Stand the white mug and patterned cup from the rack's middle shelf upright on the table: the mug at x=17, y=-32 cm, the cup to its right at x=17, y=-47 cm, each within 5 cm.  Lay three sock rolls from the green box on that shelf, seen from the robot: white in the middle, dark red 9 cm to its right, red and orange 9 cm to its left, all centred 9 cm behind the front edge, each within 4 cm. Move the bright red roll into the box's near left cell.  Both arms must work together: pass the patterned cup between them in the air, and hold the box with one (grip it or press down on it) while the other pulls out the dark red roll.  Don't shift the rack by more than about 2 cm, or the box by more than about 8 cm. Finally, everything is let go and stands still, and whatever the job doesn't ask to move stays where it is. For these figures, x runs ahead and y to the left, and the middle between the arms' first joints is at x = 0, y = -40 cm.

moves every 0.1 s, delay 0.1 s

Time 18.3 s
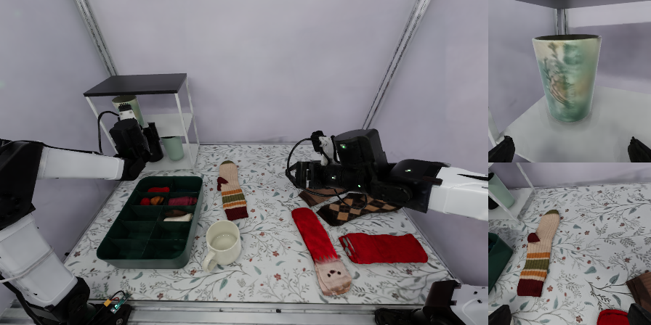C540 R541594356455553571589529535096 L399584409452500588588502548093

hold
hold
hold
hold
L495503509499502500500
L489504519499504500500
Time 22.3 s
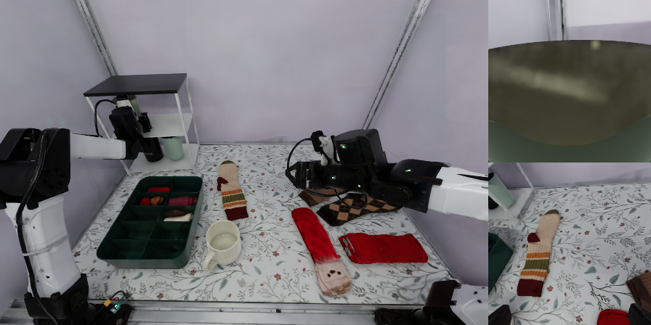C540 R541594356455553571589529535096 L386585432455500589589502545075

L507494482502499500490
L512495471
L515496461
L521496455498500499490
L523495453498501499490
L524495448498503499490
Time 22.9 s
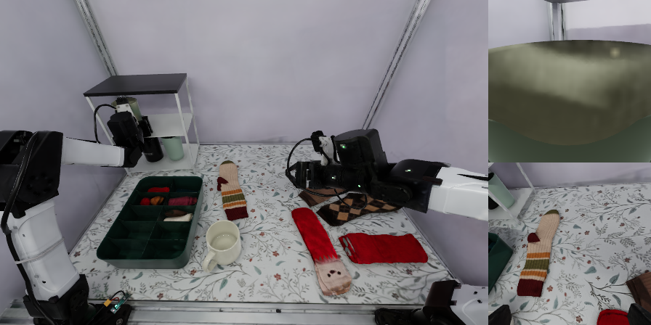C540 R541594356455553571589529535096 L390585423456498590590502544075

L524494443499504499490
L525491441500505500490
L527490441500507500490
L534489445502510500490
L540488447503514499490
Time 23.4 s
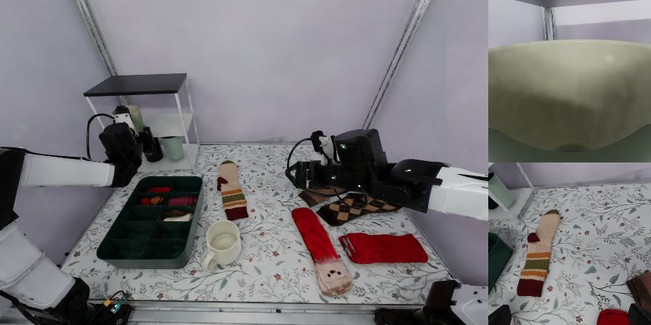C540 R541594356455553571589529535096 L402585403465501594594503535075

L552489453504519498490
L562486457506524497490
L571486461508528496490
L575489462508530496490
L576490463508531495490
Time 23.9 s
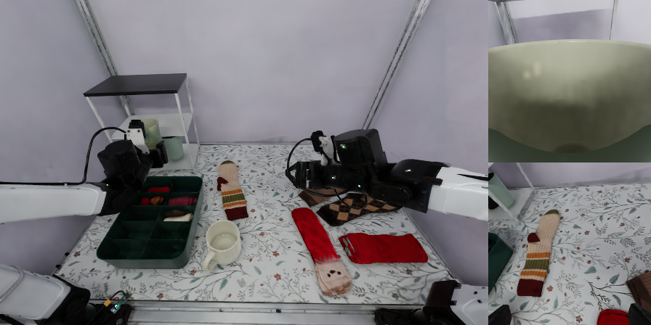C540 R541594356455553571589529535096 L424589388491506599599505509075

L576486463509531494490
R496502493499493495500 L575481462510531492490
R492505487497485491500 L575478462511532491490
R485497481497474486500 L575479462510532491490
R477486478497466483500 L575484462509532491490
